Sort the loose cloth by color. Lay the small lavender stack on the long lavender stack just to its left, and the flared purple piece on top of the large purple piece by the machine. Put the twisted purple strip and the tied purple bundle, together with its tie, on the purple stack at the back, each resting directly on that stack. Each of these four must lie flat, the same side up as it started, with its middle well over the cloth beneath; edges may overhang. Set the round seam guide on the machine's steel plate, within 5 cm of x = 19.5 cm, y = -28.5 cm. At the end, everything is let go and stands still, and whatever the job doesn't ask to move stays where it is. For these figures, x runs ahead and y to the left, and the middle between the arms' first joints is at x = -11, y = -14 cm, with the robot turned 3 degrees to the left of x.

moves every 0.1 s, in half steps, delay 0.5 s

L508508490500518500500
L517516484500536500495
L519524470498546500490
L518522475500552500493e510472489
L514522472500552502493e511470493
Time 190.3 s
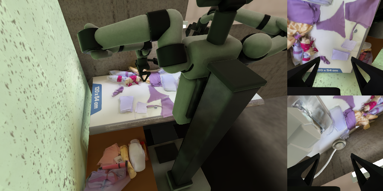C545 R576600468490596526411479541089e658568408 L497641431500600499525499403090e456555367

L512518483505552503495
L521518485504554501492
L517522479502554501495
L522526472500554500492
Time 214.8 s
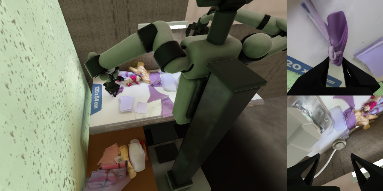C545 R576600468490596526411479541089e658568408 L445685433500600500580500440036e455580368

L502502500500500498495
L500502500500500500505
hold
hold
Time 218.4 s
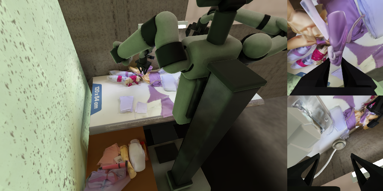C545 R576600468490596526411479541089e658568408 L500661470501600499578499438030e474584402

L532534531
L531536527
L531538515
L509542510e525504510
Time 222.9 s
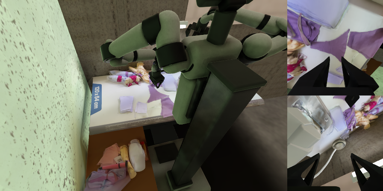C545 R576600468490596526411479541089e658568408 L521666434508600504545500411033e465578389

L506498500
L504498499
L504498499
hold
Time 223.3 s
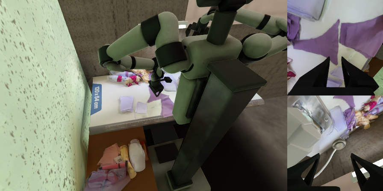C545 R576600468490596526411479541089e658568408 L521674425508600504541500409033e463579385

L504516499
L505528497
L507532494
L504526493
L503522495
L499518496
L499516496
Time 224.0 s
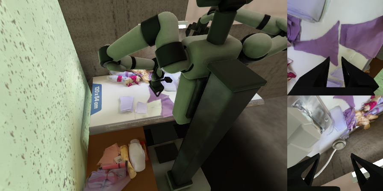C545 R576600468490596526411479541089e658568408 L521675426509599505541501409033e463580385

L500516498
L500516498
L501514496
L501514496
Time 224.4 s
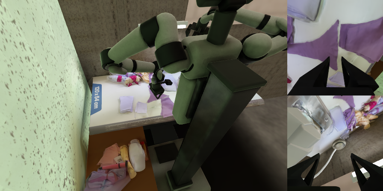C545 R576600468490596526411479541089e658568408 L522680425509599505541500409033e464583385

L501510496
L499506496498502500468
L499504496498502500468
L499502496498500500483
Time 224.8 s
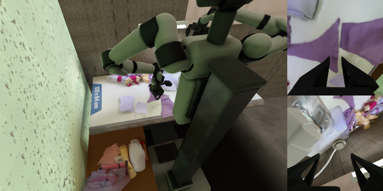C545 R576600468490596526411479541089e658568408 L522683425509599505541501409033e465585386

L499502496500500500493
L500502498500500500493
L500500498500500500493
hold
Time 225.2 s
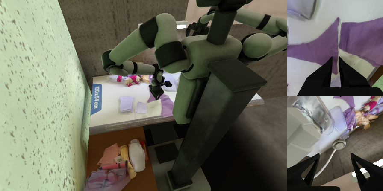C545 R576600468490596526411479541089e658568408 L522684425509599505541501409017e465586386

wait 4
L509492504501494498493
L518482508503486495493
L527478508502482491493
L523478511502482493493
L523488478500496498493
L529496450498510500493
L531500435497516503493
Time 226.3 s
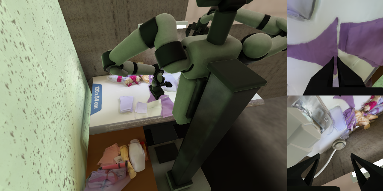C545 R576600468490596526411479541089e658568408 L523683425510599505542500409008e465586385

L529500435499516502493
L520498464500510502493e502520485
L521498462499510502493e505524486
L527500450499512502493
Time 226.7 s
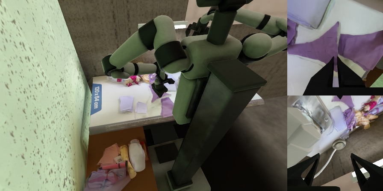C545 R576600468490596526411479541089e658568408 L528680426513599508550501413008e465590384

L523498461498510500493
L522500466498508500493
L519500470500508502493
L519498470502508500493
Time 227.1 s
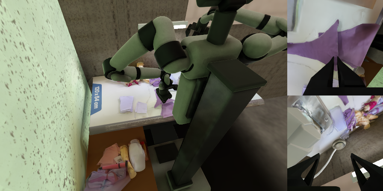C545 R576600468490596526411479541089e658568408 L533680413511599505540500408008e466592382

L518500473500506498493
L510498489
L509504494e505518486
L508506492e504522484
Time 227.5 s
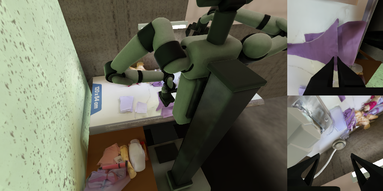C545 R576600468490596526411479541089e658568408 L537681405509600503533500406008e467596380

L510508481496502499493
L504506493
L501508496
L503508497
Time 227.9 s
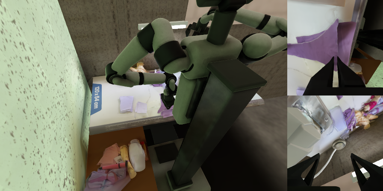C545 R576600468490596526411479541089e658568408 L539681401509600503530501405008e468597380

L503510495
L503508497e503514487
L500504498500500502523e501510489
L502502493498500500523
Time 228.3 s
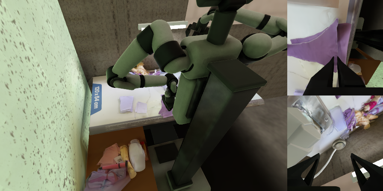C545 R576600468490596526411479541089e658568408 L541682398510599503529500404008e469600378

L502498500500500500518
hold
hold
hold
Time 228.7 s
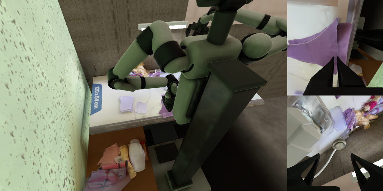C545 R576600468490596526411479541089e658568408 L541684397509600503528500404010e470602377

hold
hold
hold
hold
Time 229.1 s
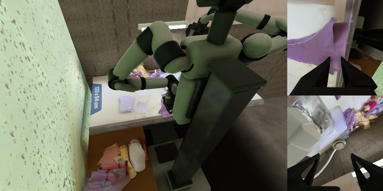C545 R576600468490596526411479541089e658568408 L541684397509600502528500404030e470602376

hold
L498472507
L497444513
L483426525500514500500
L466424529500528502500
L453450526503542503510
L452482522505550505510
L441500519504552509512
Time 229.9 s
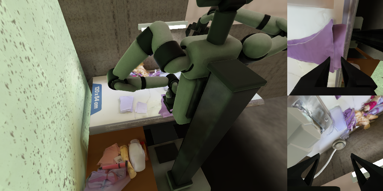C545 R576600468490596526411479541089e658568408 L542680396510600501528499404030e469600378

L446500524504554507507e516382525
L450496521503554505510e518398514
L448498521506554507507
L449498517506552507510
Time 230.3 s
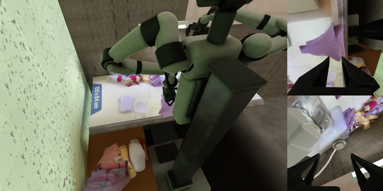C545 R576600468490596526411479541089e658568408 L538668399511599499505498400037e465580386

L450500513503554505507
L450500513503554505509e503458481
L448500513504552507507e496470474
L446500507501550506510
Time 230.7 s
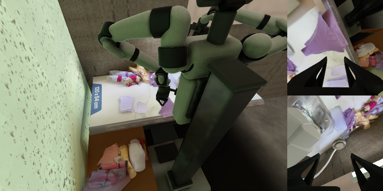C545 R576600468490596526411479541089e658568408 L530668401509600497472499404049e467559390

L442500508501552506507
L444500514503552505509e498480482
L451500512505552505507e493490479
L447502503503550505510
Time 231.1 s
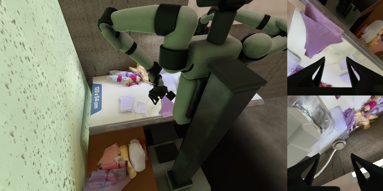C545 R576600468490596526411479541089e658568408 L521668404506600498433502426062e470547388

L449500509503552503507
L447502511503552503510e498496490
L450504513503552503507e490504486
L454528507502534501506
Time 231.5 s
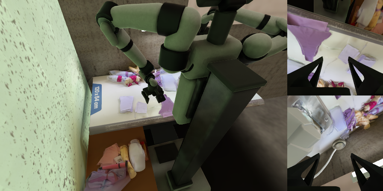C545 R576600468490596526411479541089e658568408 L513668404503600497412502453072e470542386

L458548506502522501500
L478534501500512502500
L494510501e491516496
L496500501e491508488
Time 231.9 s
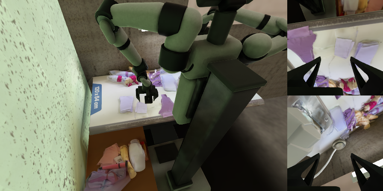C545 R576600468490596526411479541089e658568408 L504668405501600499400501490085e470540384

L493502498
L495502497
L493500498
L494500501
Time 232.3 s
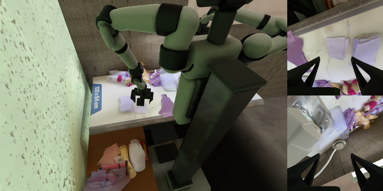C545 R576600468490596526411479541089e658568408 L497674407501600501400501509090e469545386

hold
hold
hold
hold
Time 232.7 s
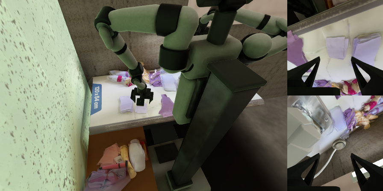C545 R576600468490596526411479541089e658568408 L497674407501600501400500509090e468546385

L495518497
L493534496
L493538496
L500524500e480534484
L502518501e478534477
L497518495
L501520485
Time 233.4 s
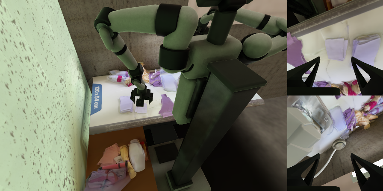C545 R576600468490596526411479541089e658568408 L496676406500600500400500509090e467547385

L501516498
L497512503e486522485
L500510502e485522479
L499510496
